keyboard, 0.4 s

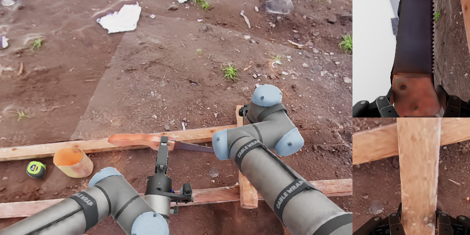R 269 829 323, 4 99 -16, 99 -6 -10, 48. L -33 676 293, 8 5 100, -9 100 -4, 73. Camera 927, 1 87 50, 100 -1 0

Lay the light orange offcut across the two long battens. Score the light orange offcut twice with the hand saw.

R> w1 x40 L> a1 f11 w1 j1 x40
